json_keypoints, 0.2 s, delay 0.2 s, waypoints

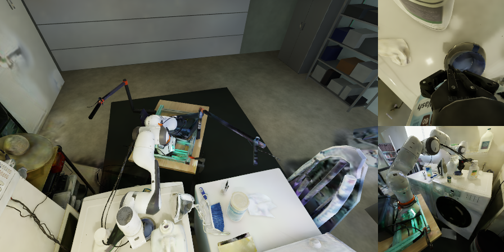R 751 128 73, 1 0 -100, -100 2 -1, 4. Camera 948 446 1206, -69 -16 -71, -22 97 0
{"arm": {"points": [749.9, 128.0, 193.3, 762.6, 128.0, 73.4, 738.5, 128.5, 73.2]}}

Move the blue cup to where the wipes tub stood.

{"arm": {"points": [726.6, 82.7, 259.2, 737.3, 81.3, 139.3, 717.1, 84.1, 139.2]}}
